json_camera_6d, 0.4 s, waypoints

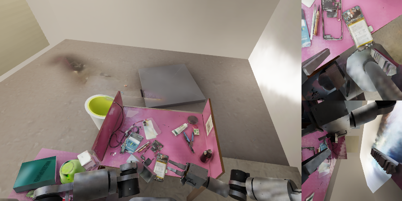R 92 304 672, -91 -30 29, -1 -69 -73, 78. L -17 383 807, 25 44 86, 75 48 -46, 78. Base. Camera 957, -1 -68 -73
{"right": {"position": [0.092, 0.304, 0.672], "rotation": [-0.416, 0.665, -0.620, -0.011, -0.686, -0.728], "gripper": 0.078}, "left": {"position": [-0.017, 0.383, 0.807], "rotation": [0.612, -0.762, 0.213, 0.752, 0.476, -0.456], "gripper": 0.078}, "base": [0.000, 0.000, 0.000]}

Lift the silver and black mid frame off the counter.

{"right": {"position": [0.092, 0.304, 0.672], "rotation": [-0.416, 0.665, -0.620, -0.010, -0.686, -0.728], "gripper": 0.078}, "left": {"position": [-0.017, 0.384, 0.807], "rotation": [0.611, -0.762, 0.213, 0.752, 0.476, -0.456], "gripper": 0.078}, "base": [0.020, 0.000, 0.004]}
